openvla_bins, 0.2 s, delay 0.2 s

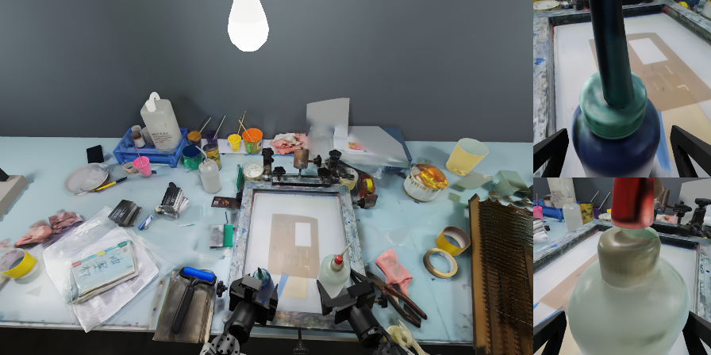R 179 263 687, -34 -55 77, 94 -28 21, 89. L -13 291 725, 36 -39 85, 92 27 -27, 80. Base. Camera 898, -2 -67 -74

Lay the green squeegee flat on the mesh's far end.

137 135 114 128 129 131 249 122 136 116 128 128 128 229 128 128 128
